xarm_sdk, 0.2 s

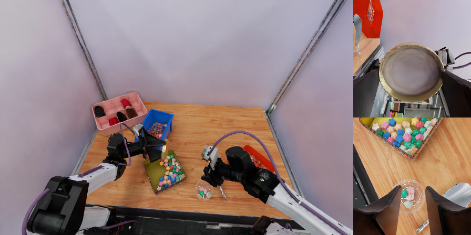R 192 -80 174, 34 72 -60, 90 -44 -2, 36. L 269 103 231, 40 -92 -2, 5 0 100, 85. Camera -92 31 849, 66 3 -75, 7 -100 2
right.set_servo_cartesian([192.1, -80.2, 174.1, -178.4, -52.8, 62.7])
right.set_gripper_position(339)
left.set_servo_cartesian([268.8, 102.8, 230.6, 90.9, 2.5, 23.6])
left.set_gripper_position(788)

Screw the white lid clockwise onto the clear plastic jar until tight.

right.set_servo_cartesian([202.6, -62.1, 232.6, -180.2, -75.0, 69.2])
right.set_gripper_position(333)
left.set_servo_cartesian([255.7, 32.8, 240.0, 91.0, 1.5, 12.9])
left.set_gripper_position(671)
